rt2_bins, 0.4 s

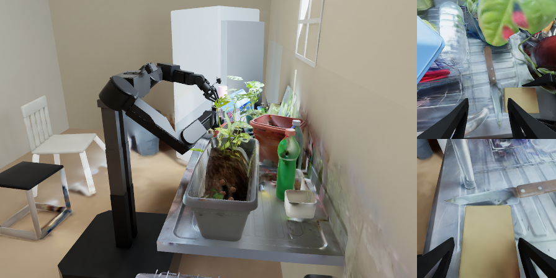R 381 291 30, 7 76 -65, 99 -10 -2, 80. L 389 401 172, 66 -5 -75, -7 -100 1, 48. Camera 545 -1481 608, -10 93 -34, 99 11 0

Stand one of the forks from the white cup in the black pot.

0 117 78 177 148 122 87 155 128 128 128 128 128 128 132
